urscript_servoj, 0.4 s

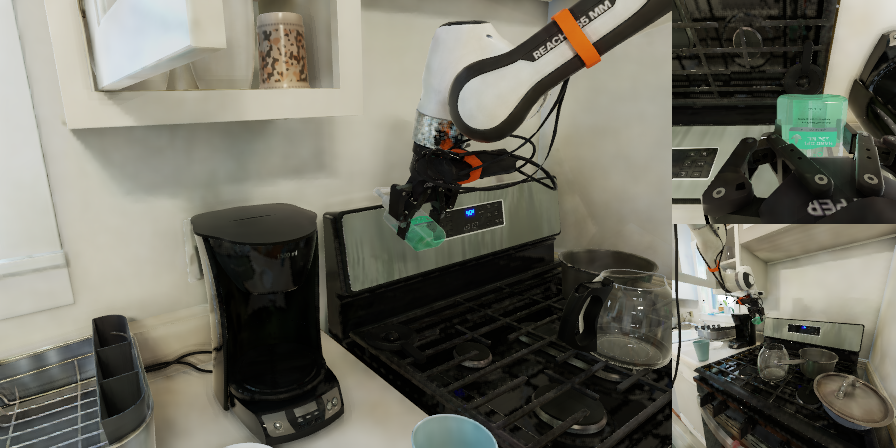R joints 11 8 5 -114 -12 139 25, 639 166 267, 33 -3 -94, 0 100 -3, 65. Camera 54 667 468, 84 -48 -24, -50 -86 -4
servoj([0.1928, 0.1379, 0.0954, -1.9911, -0.2116, 2.4195, 0.4312])
rq_move(67)

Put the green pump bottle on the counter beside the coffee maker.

servoj([0.2465, 0.1869, 0.1187, -1.9996, -0.2424, 2.4499, 0.5539])
rq_move(185)
